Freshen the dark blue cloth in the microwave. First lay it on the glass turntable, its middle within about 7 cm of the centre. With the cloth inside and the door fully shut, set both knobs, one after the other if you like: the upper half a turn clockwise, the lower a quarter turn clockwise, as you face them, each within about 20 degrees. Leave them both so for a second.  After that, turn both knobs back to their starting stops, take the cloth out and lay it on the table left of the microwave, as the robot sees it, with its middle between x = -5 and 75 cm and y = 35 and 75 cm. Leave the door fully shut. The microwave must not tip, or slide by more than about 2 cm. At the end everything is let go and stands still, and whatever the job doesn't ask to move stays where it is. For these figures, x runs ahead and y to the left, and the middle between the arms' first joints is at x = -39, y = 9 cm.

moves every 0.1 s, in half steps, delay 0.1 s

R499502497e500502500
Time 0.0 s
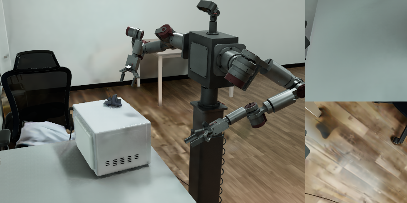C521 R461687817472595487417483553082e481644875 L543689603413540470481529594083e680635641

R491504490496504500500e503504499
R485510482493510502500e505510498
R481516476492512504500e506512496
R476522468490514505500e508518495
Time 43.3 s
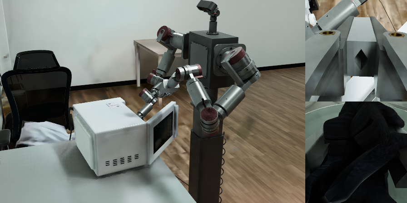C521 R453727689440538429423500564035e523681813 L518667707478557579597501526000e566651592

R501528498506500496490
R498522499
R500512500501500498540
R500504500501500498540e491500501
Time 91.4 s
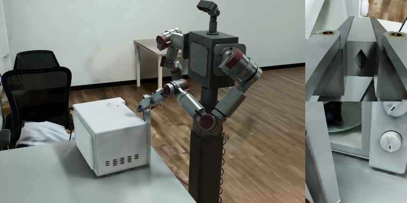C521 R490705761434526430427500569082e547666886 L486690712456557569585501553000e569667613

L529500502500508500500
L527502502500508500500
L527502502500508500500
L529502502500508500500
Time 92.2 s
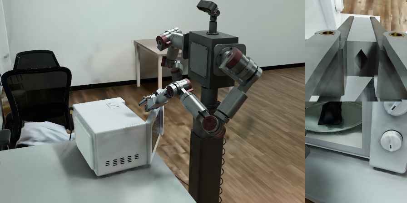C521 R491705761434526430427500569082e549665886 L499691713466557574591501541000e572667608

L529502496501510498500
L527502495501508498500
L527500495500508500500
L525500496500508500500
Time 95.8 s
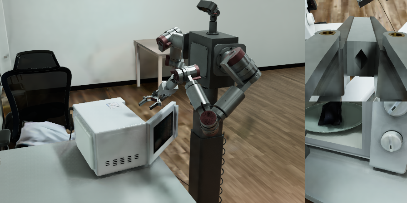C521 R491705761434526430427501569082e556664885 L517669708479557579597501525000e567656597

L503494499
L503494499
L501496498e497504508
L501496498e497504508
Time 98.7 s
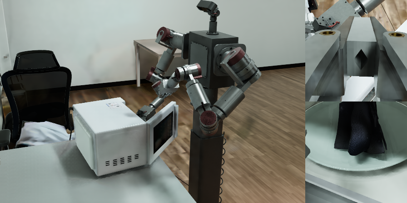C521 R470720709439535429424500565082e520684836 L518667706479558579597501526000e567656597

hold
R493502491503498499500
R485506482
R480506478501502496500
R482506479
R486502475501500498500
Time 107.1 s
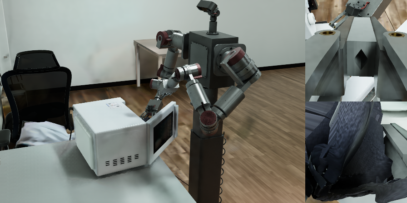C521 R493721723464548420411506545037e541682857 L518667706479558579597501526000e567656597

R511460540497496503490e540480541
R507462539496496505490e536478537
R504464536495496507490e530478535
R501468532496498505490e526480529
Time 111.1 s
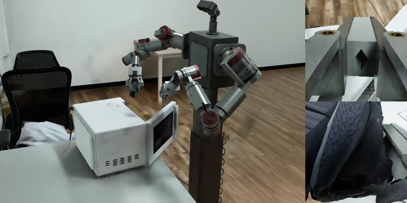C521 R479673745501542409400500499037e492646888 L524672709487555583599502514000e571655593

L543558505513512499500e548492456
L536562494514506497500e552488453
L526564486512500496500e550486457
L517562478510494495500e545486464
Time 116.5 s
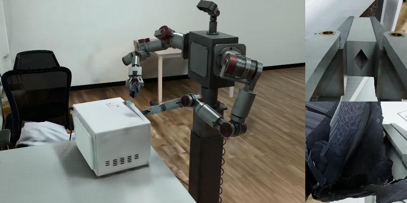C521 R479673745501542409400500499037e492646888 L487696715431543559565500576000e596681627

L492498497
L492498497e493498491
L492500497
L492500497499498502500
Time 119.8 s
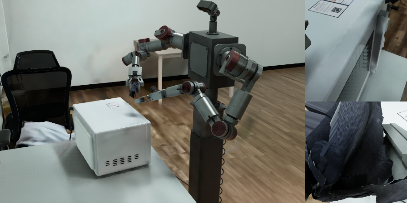C521 R479673745501542409400500499037e492646888 L486670705432538563568499573081e583673611

L443460498513492511500e482492498
L439454499512492513500e480490497
L434446499513492518500e474486497
L434438501514494520500e474484497
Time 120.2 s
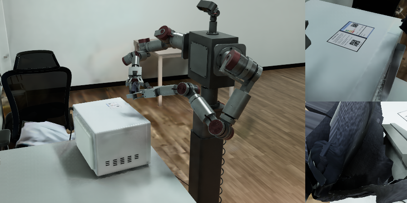C521 R479673745501542409400500499037e492646888 L473660705425524562563498577081e579671611

L435434502514496520500e470482495
L441428504513498522500e469480497
L448426508513502524500e467480496
L458430514513506524500e468478495
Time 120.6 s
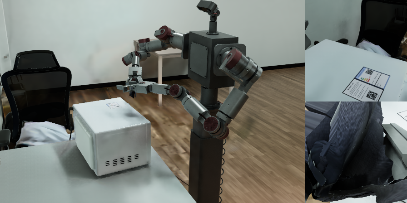C521 R479673745501542409400500499037e492646888 L462647706422508562562498578081e573668610

L467432520511510523500e468476495
L480440525506516524500e467474496
L490448528505518521500e467472496
L503460533502522518500e467472496
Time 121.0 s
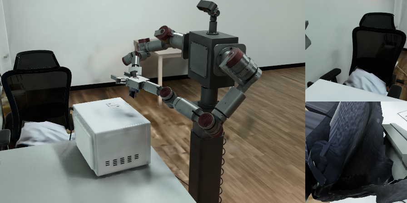C521 R479673745501542409400500499037e492646888 L456633711429489570570503571081e566662609

L510476536496524516500e468468495
L517488534494526511500e468468495
L523504530493528506500e472470496
L526520527487528506500e471470498
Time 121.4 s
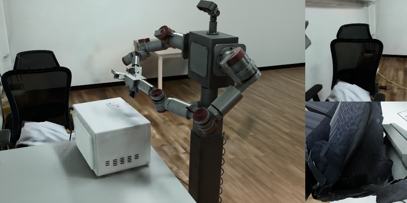C521 R479673745501542409400500499037e492646888 L460631719446487583582511556081e560656608

L528530521485528499500e473470498
L531540514484528498500e475470497
L530550505483526494500e478470496
L531552497483522489500e480472497
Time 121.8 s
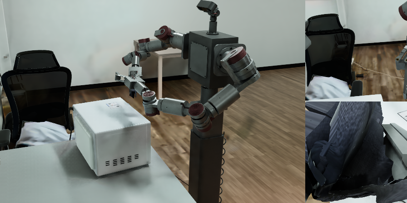C521 R479673745501542409400500499037e492646888 L467640722464498593592512536081e555650607

L529552490481520489500e482474496
L527554484481518489500e484476498
L523548479483516487500e485478499
L521542478485512488500e487480500
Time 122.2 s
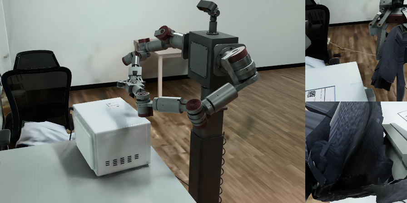C521 R479673745501542409400500499037e492646888 L473652719478513597597506522081e552646607

L518536479487510489500e490484498
L513530481489508490500e492486499
L509520486492504493500e494490500
L505510491495502496500e499496497
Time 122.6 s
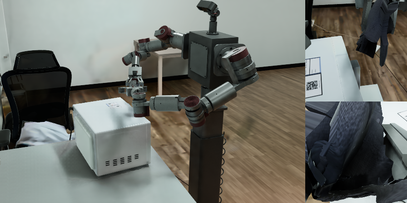C521 R479673745501542409400500499037e492646888 L476659715484523596599500516081e550643607

L501504496e498498499
hold
hold
hold
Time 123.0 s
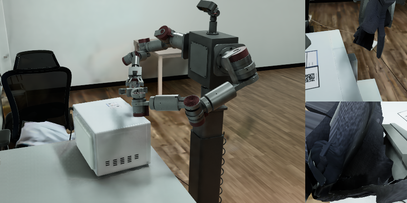C521 R479673745501542409400500499037e492646888 L477660715485524596599500515081e549641607

hold
L499502508492500499500
L500506517485502499500
L501506522478502501500
L501506526477502500500
L498504523478502501500
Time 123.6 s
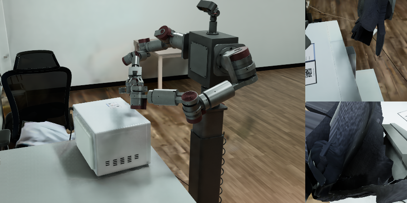C521 R479673745501542409400500499037e492646888 L477662718486538592599500515081e546635608

L499506525477502500500
L500506528477504500500
L501504526477504500500
L500502517487502500500
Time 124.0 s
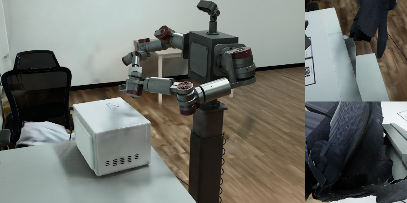C521 R479673745501542409400500499037e492646888 L477664723488553584599500514081e541627613

L499500515493502502500
L501508515492502499500
L500508517492502499500
L500508517
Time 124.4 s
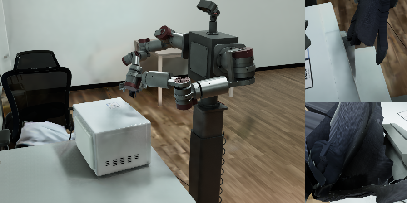C521 R479673745501542409400500499037e492646888 L476665725489557582599500513081e539623617

L501508515496500500500
L501508513494500500500
L500504513494502500500
L498502510
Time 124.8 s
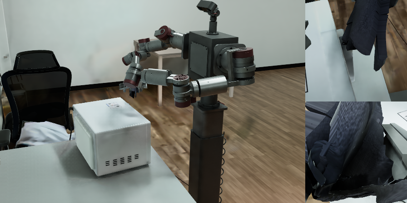C521 R479673745501542409400500499037e492646888 L477667728490560579599500513081e538621621

L501504509
L501506509
L501506509
L502504507
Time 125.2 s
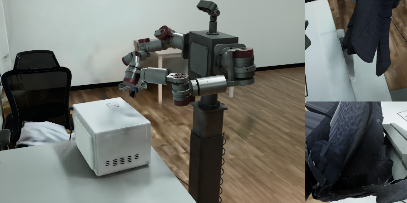C521 R479673745501542409400500499037e492646888 L476668730490561578599501512081e537620623

L500504506
L498504506
L500504506
L502504505
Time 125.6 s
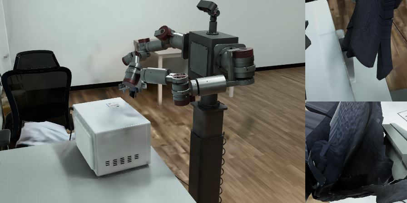C521 R479673745501542409400500499037e492646888 L476668731490561578599501512081e537621624

L500504504
L499504504
L500504504
L500502504
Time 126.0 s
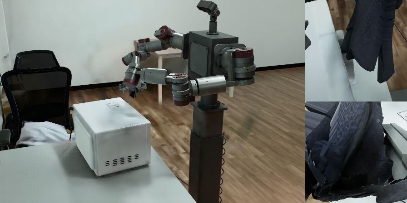C521 R479673745501542409400500499037e492646888 L476669732490561578599501512081e537621625

L500502504
L500504504
L500504504
L500504504
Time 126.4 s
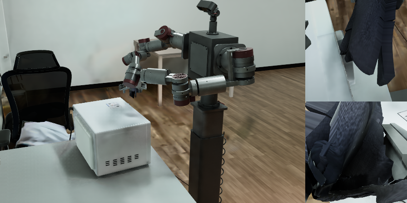C521 R479673745501542409400500499037e492646888 L476670732490561578599501512081e537621626

L500504504
hold
L501500503500500500460
L500500500500500500460
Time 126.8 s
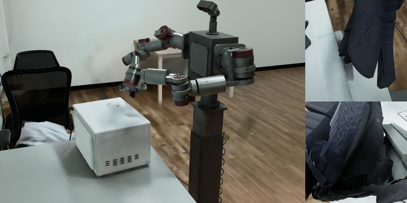C521 R479673745501542409400500499037e492646888 L476670733490561578599501512072e537622626

L500500500500500500460
L500500500500500500460
L499500502500500500460
L500500500500500500461
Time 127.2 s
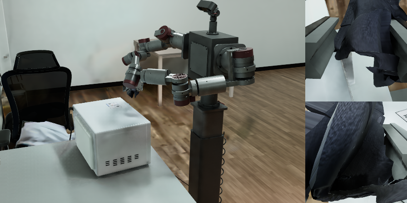C521 R478673745500542409400500500037e492645888 L476671733490562578599501512039e537622626

L500500500500500500462
L500500500500500500462
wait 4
R500500500500500500540
R500500500500500500540
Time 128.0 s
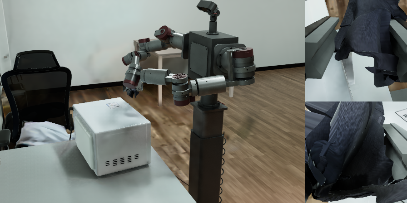C521 R478673745500542409400500500041e492645888 L476671733490562578599501512038e537622627

R500500500500500500534
R500500500500500500515 L500500500500500500464
L500500500500500500465
L500500500500500500465
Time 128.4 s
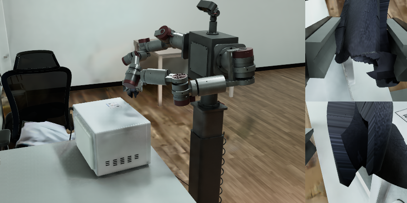C521 R478673745500542409400500500074e492645888 L476671733490562578599501512036e537622627

hold
hold
R500492511
R500486523
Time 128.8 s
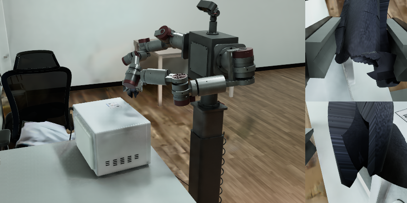C521 R478673746501542409400501499074e493643889 L476671733490562578599501512035e537622627

R499476544
R499468559
R498476552
R498486535
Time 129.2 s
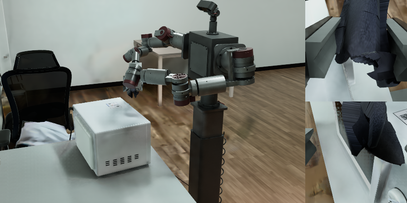C521 R478667756501542409400500499074e496636896 L476671733490562578599501512035e537622627

R499494519
R500500506
hold
hold
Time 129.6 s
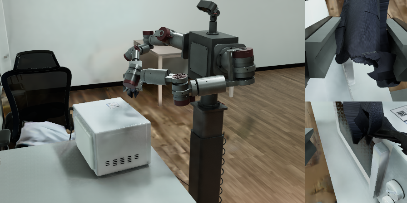C521 R478666758501542409400501500074e498632899 L476671733490562578599501512035e537622626

hold
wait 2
L503500499e501502496
L507502492505500498490e506514485
L518506481511500493490e511532470
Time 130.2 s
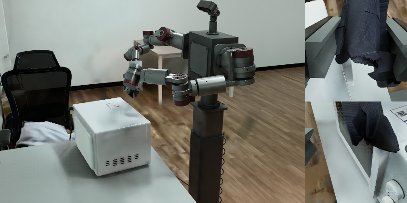C521 R478666758501542409400501500074e498632899 L478670734491560579599500511035e538624624

L523510468516500491490e520550456
L524510453522498493490e532566443
L525512439524496494490e544576433
L522514417525494495490e559582428
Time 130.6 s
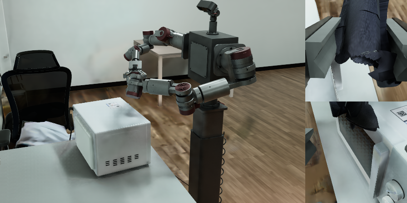C521 R478666758501542409400501500074e498632899 L482671725493548588599494511035e544635615

L520514399525490496490e575584423
L519518379521484501490e592582419
L520524360518480504490e609576419
L523530340512476507490e623566420
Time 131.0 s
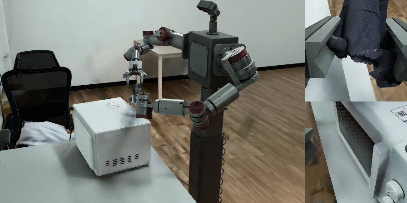C521 R478666758501542409400501500074e498632899 L485672705485534593598493518035e558649601

L529534329505474510490e630550426
L536534321497474514490e636534433
L544534318489474513490e636518439
L551530323482476513490e633502447
